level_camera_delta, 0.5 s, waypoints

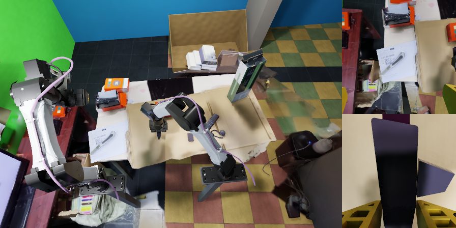R -92 1049 496, -3 100 5, 100 3 4, 30. L -405 624 430, -7 88 48, 99 2 11, 93. Camera 1136, -2 86 50, 100 2 0

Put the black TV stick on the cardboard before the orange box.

R488540496500497496495 L500500500
